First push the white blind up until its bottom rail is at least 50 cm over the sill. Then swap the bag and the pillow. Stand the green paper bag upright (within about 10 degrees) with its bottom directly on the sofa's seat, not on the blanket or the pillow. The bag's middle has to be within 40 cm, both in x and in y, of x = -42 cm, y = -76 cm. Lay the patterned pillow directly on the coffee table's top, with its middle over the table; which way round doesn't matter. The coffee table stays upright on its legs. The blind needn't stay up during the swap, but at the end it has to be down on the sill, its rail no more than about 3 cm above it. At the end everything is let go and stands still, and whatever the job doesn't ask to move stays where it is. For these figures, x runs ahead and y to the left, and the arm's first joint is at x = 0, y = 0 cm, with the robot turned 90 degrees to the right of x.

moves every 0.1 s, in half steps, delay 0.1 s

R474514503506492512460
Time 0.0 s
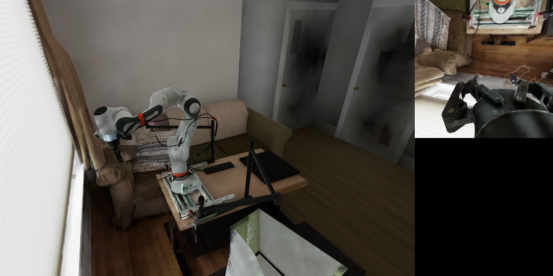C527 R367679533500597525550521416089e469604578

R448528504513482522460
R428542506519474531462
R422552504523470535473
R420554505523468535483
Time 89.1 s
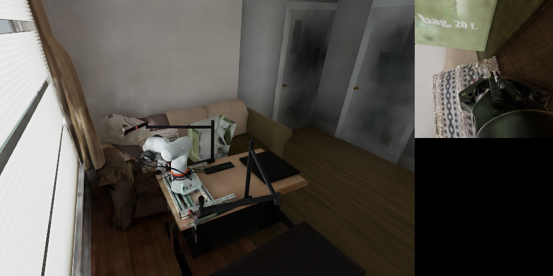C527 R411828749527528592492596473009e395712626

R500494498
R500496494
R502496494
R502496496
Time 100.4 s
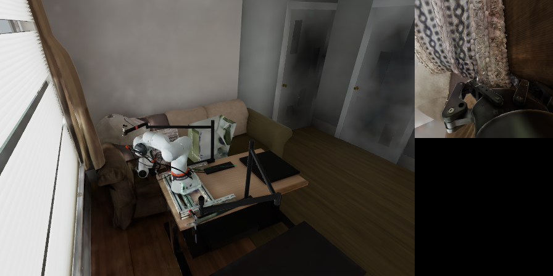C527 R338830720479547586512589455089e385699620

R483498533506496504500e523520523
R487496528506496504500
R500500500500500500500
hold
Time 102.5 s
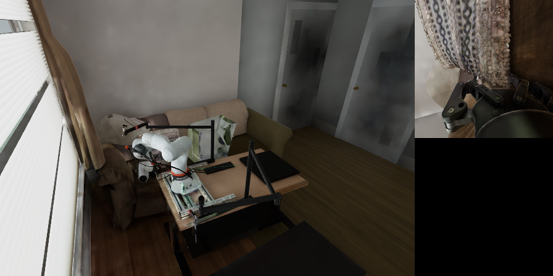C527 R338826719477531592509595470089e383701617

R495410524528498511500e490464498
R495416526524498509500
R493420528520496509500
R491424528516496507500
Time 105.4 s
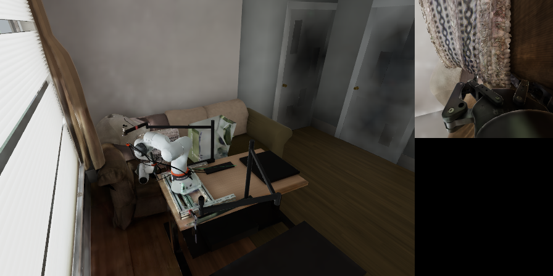C527 R338826719477528593509596473089e385702619

Re464530429
Re461542413
Re467554407
Re478548425
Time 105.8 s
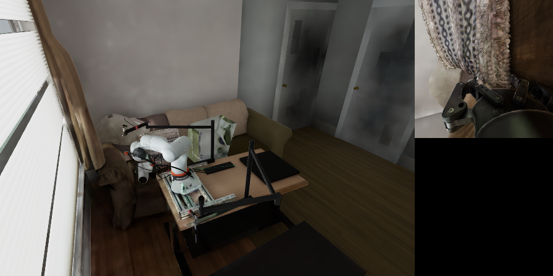C527 R338826719478529593508596472089e381704611

hold
R498504502
R500504504
R500504504
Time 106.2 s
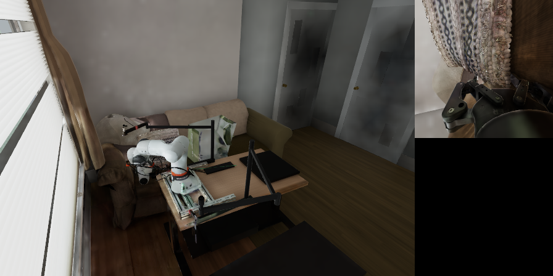C527 R338826718475526593509597476089e379709603

R500504504
R500504504
R500504504
R500504504
R499494476482496499500
R496482448470488499500
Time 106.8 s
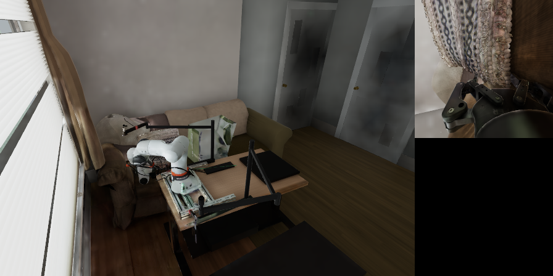C527 R338826718475526593509596475089e378709603

R496482448472488499500
R470480445470486501500e476418497
R440472454474484505500e486422514
R439468468478486507500
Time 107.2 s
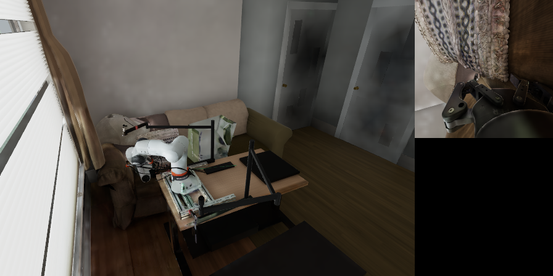C527 R335827714466536587512593466089e377706601

R438464502480492507500
R437466526480494507500
R440470550484498507500e532480577
R450474560488500504500e539492583
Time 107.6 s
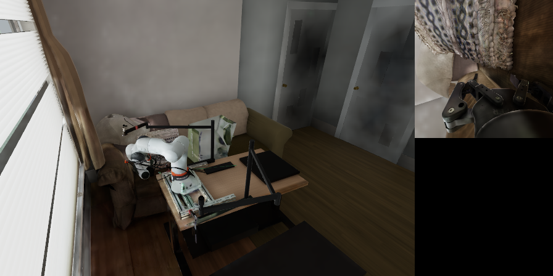C527 R325826713457542580513591460089e378704606

R460476563492502502500
R471480547494502500500
R471482535
R469488523
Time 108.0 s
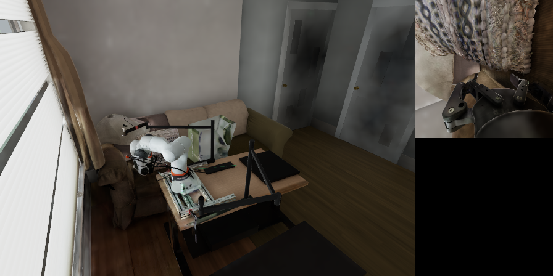C527 R322824722458542580511590458089e383705614

R467492519e529506539
R471490519e529504541
R477488523
R479484527
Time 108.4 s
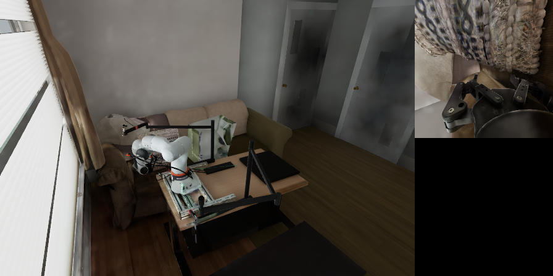C527 R320825724457543580511590458089e386707618

R477482525
R475484519
R476486511
R478488507e515498520
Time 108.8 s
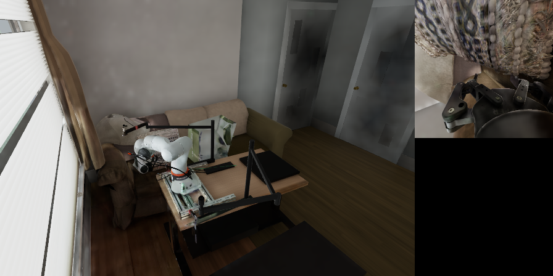C527 R319824727457543580512590458089e389709621

R482488503e511492518
R484486503
R486482504
R484480503
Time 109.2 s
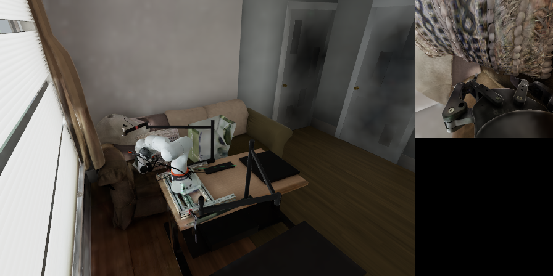C527 R319825728458543580511590457089e391710622

R486482500
R490486498
R498492498
R502494498
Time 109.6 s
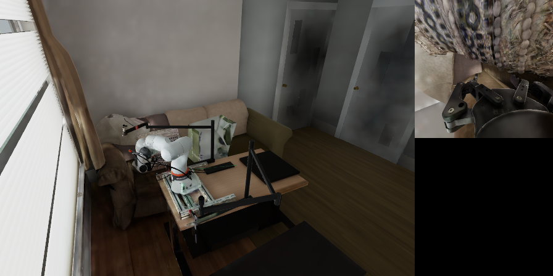C527 R316823728457543579511590458089e391710623

R504498498
R506502498
R506502498
R506502498
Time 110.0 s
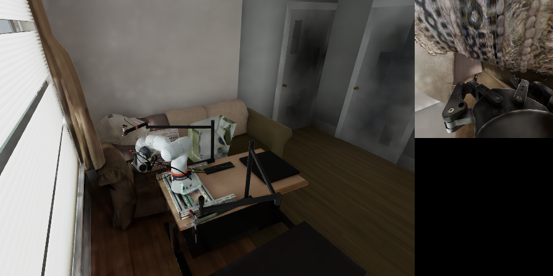C527 R316822728457544579512589457089e391709623

R504502498
hold
hold
hold
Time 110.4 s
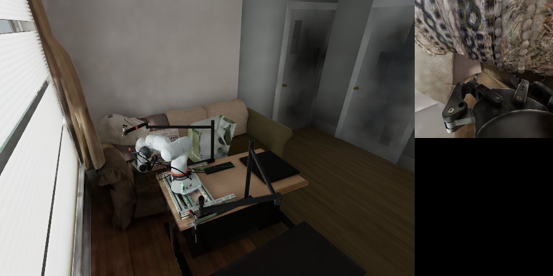C527 R317823728457544579512589456089e391709624

hold
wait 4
R508500500
R516500501
R522498505502502502500
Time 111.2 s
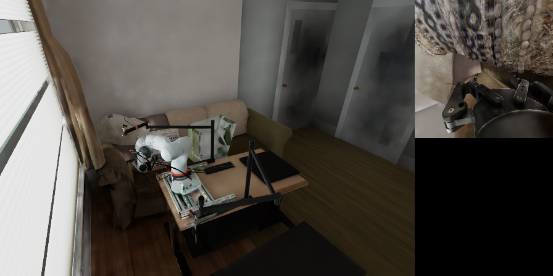C527 R317823728458545579512589456089e391708624

R524496507
R522494507
R522494503502502504500
R528496501502504502500
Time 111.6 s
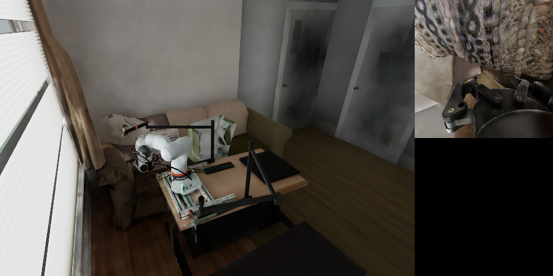C527 R320823728458545579513589456089e390706624

R532496499e492470502
R538496499500506502500e492468502
R536498499500506502500
R538498499500506504500
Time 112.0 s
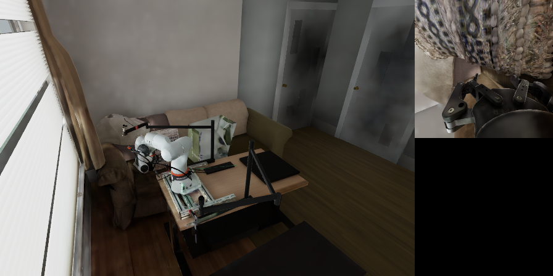C527 R322823727459544580512589457089e389704623

R540498499500506504500
R540498499500506504500
R542498499500508502500
R540498499500508502500
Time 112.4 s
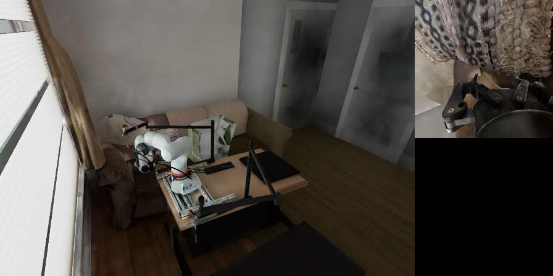C527 R325823726460545580511589456089e388700623

R542498499502508502500
R542498499502508502500
R544498501502510502500
R546500501500510502500
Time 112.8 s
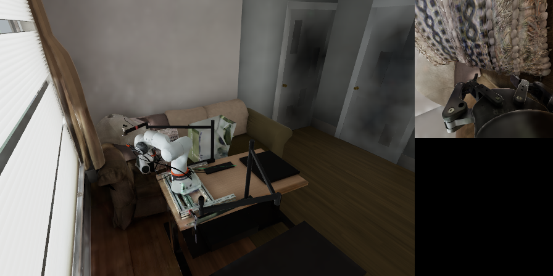C527 R328823724462544581511589456089e386698622

R544500503500510504500
R546500503500510504500
R548500502500512504500
R550500502502512502500
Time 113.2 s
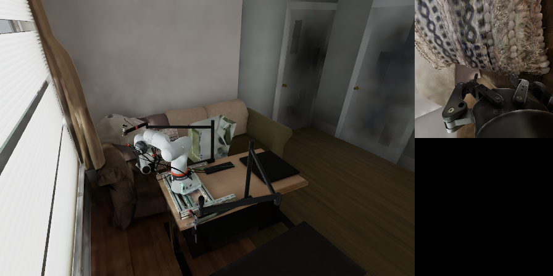C527 R332823723464545582509589456089e386696622

R552500502502512502500
R550500502502512502500
R550500504500512502500
R550498506502512502500
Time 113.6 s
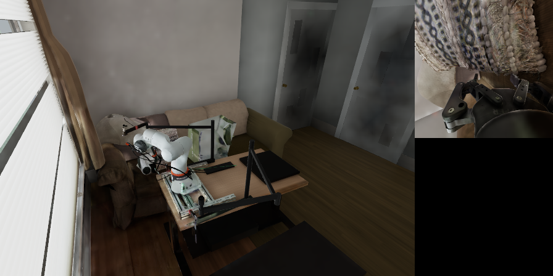C527 R336824721466545583508589455089e385694621

R548496508502512504500
R548494508502512504500
R546494511502510504500
R544492511504510504500
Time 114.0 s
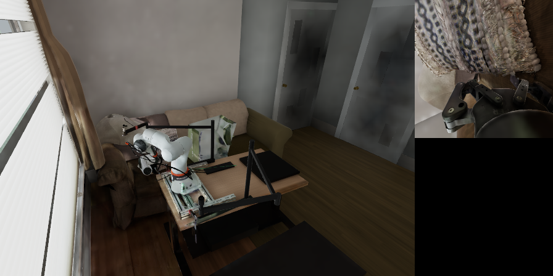C527 R339824720468546583507589454089e384693621

R544492513504510504500
R540492513504510504500e504488508
R538490513504510504500
R538490513504512504500
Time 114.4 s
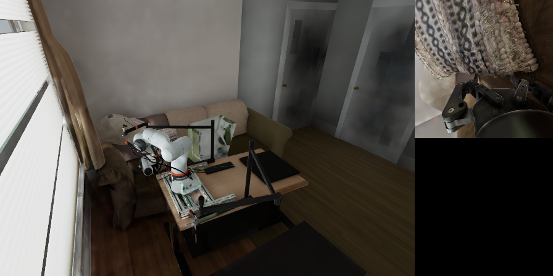C527 R343824719470546584507589454089e384691621

R538490515504512504500
R532490515502510504500
R527490517502508504500
R521490519504508504500
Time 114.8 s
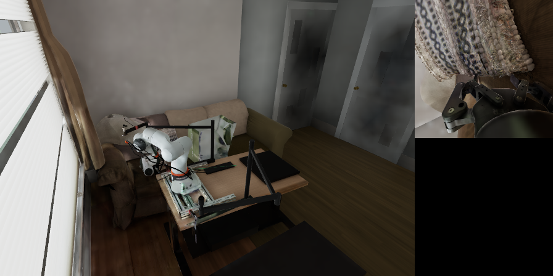C527 R345824718471546584506589454089e384690621

R517490519504508504500
R517492519504508504500
R517492519504506504500
R515492520504506504500
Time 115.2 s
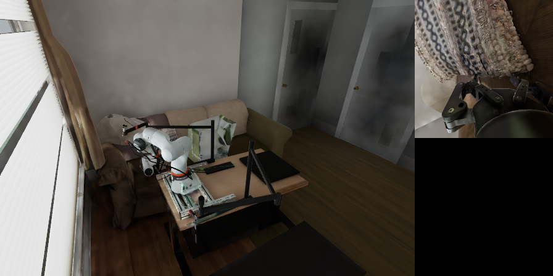C527 R346824719472545585505589454089e384690621

R515494520
R511494518
R506496514
R498498506
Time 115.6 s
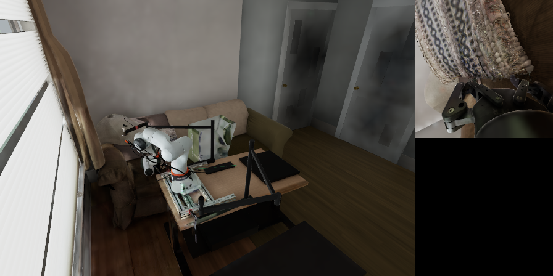C527 R348823721474544586503590456089e385690621

R492502498
R484502491
R482504489
R484504491
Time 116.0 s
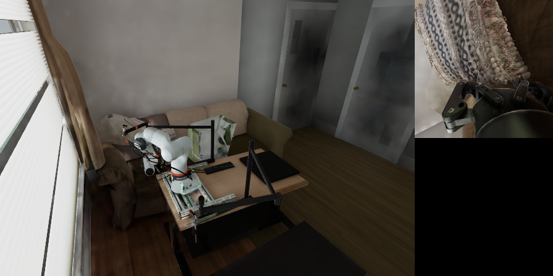C527 R350823722475543587502590456089e385689622

R488504492
R494504496
R498504500
R502504502
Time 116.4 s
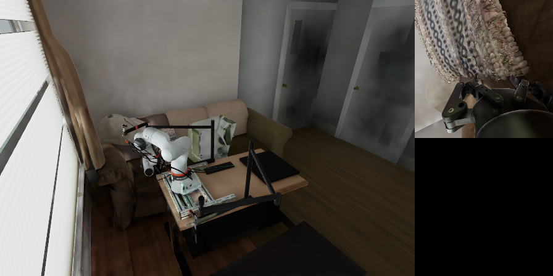C527 R348823721473543586503590456089e384689621

R502504502
R502504502
R502504502
R502504502
R502504502
R502504502
R502504502e487514478
R502502502e473526455
Re460540431
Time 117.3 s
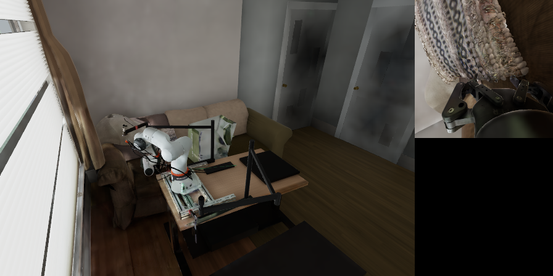C527 R349823721474544586503589455089e384690620

R490500496e455552415
R484502493e461556415
R490504496
R500504502
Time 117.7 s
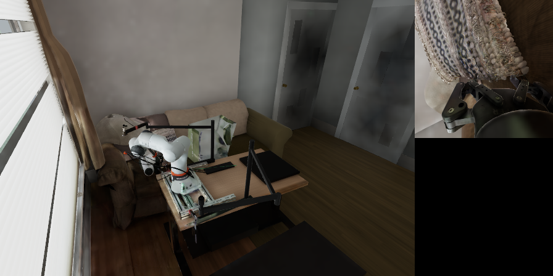C527 R347823720473544586503589455089e379695611

R510502512
R517496515
R510492514
R502492506
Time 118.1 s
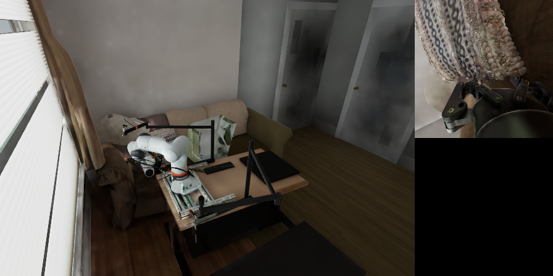C527 R348824721473543586503590456089e378699607

R498494498
R496496494
R498496494
R500496494
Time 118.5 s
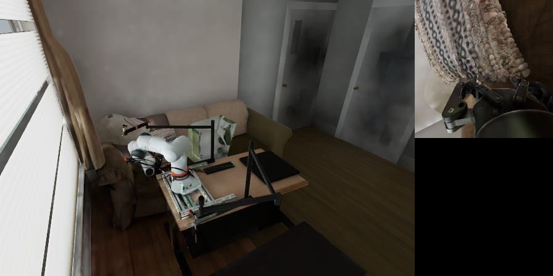C527 R348824722473543586502590456089e378699608

R500496494
R500496494
R500496494
R502498494
R504498496
R506498498
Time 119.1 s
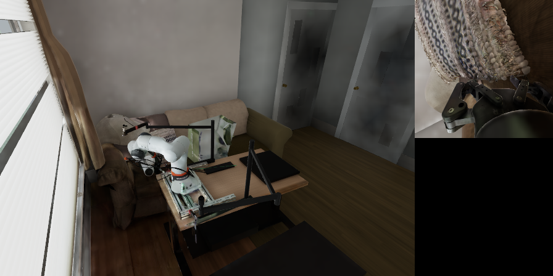C527 R347823721473544586502589455089e378699608

R506498498
R504498500
hold
hold
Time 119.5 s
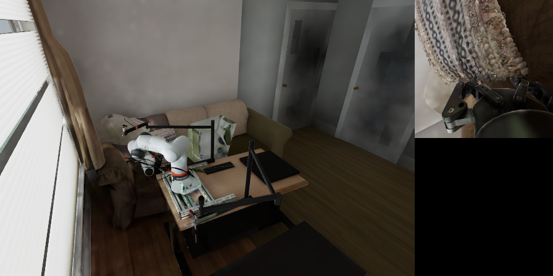C527 R348823721474544586503589455089e378698608

R500500498514504500500
R502502494528510499500
R516504493536518497500
R528512493534522495500e506536494
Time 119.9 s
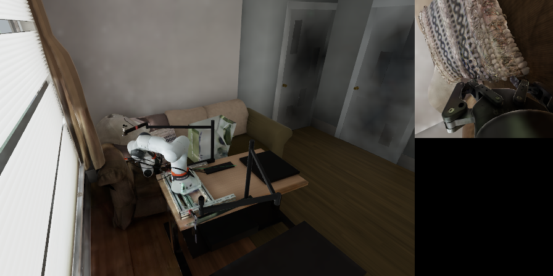C527 R349822721478539590501592461089e377698607

R528514497526518495500e510530510
R532510507518516495500
R533504517512516496500
R531500523510516498500
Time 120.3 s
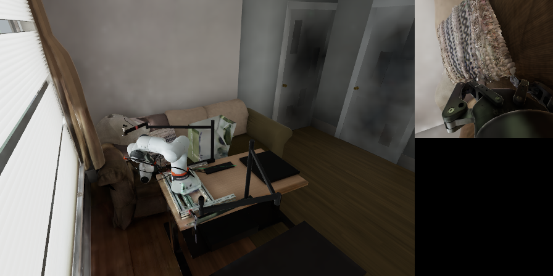C527 R352824718488529595501596471089e377701606

R525500519508514498500e517504533
R521502517508514500500e519504535
R521502515506514500500
R517502517504514500500
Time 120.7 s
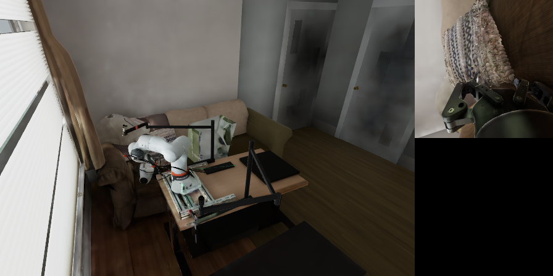C527 R356823719495526596502597474089e378701608

R511500518504510502500
R505500516504506502500
R502502514504502502500
R500502514504502502500
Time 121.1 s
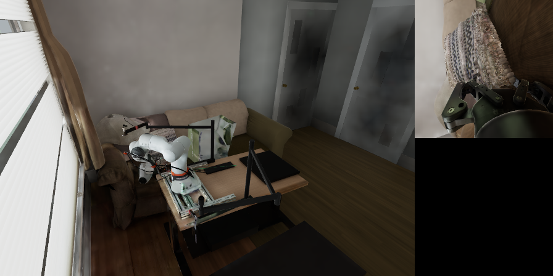C527 R358823719499526596502596474089e379700610

R502502514506502504500
R500502512504502504500
R500502512
R500504510
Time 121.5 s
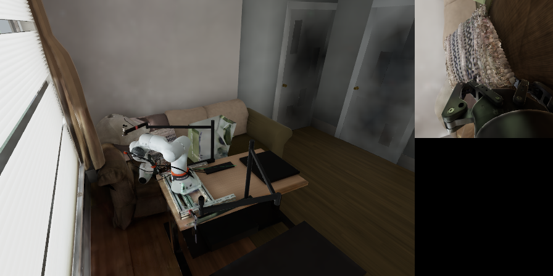C527 R358823720500526597500597474089e380700611

R498504508
R498504504
hold
hold
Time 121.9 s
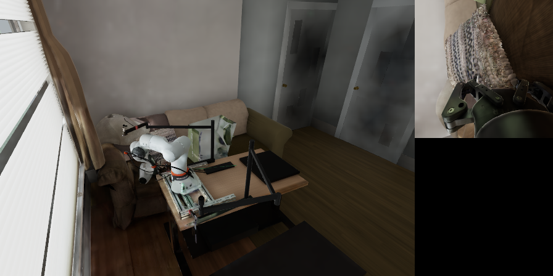C527 R358823721500524597500597476089e380701611

R500502496
hold
hold
hold
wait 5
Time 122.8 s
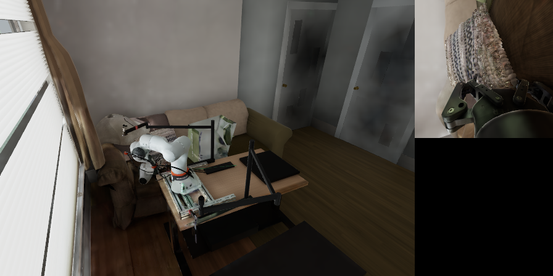C527 R358823721500524597500597476089e380702611

hold
hold
hold
hold
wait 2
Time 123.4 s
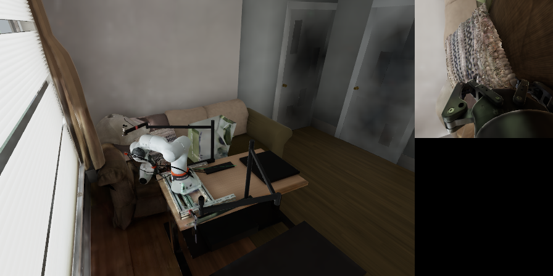C527 R358824721500524597500597476089e380702611

hold
hold
R498480508510500504500
R499462518518502509500
R499452522526502515500
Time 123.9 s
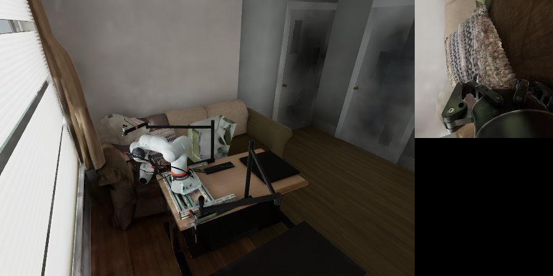C527 R358823721500523597498597477089e380702610

R499444524533504519500
R495444524537502523500e508518504
R493448522537502525500e512526510
R491458522531500519500
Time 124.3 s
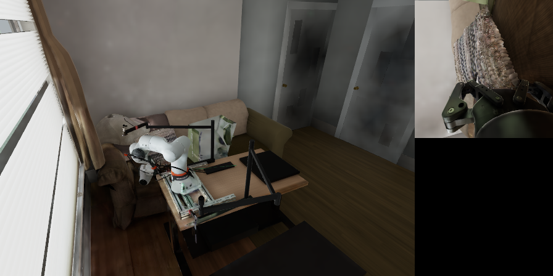C527 R359819722500514599489599487089e380703609

R489468522520498511500
R487476524514498508500
R485478524512498504500
R485478524512498504500
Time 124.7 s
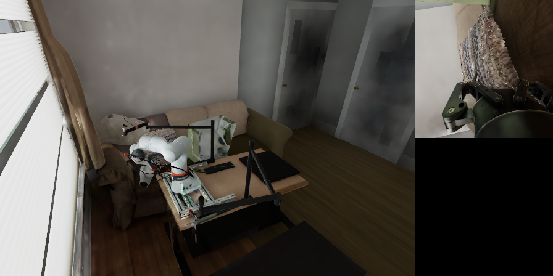C527 R360817721501508600484598493089e380704609

R485478524512498504500
R485478524512498504500
R485478524512498504500
R485478524512498502460
R485480524510498502460
R485478526510498502460
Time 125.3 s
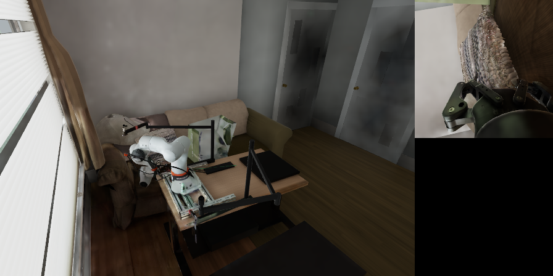C527 R360817721501507600484598493082e380704609

R487476530512498502460
R489480526510498502460
R495488520508500500460
R500498514504500500460
